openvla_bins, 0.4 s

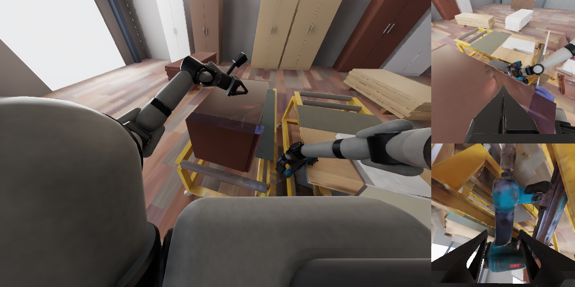R 481 131 732, 56 53 63, -40 -49 77, 60. L 130 -227 529, 88 20 42, 17 70 -69, 0. Base. Camera 667, -2 -69 -72

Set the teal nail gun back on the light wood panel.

129 126 131 129 127 128 168 128 128 128 128 128 128 0 128 128 128
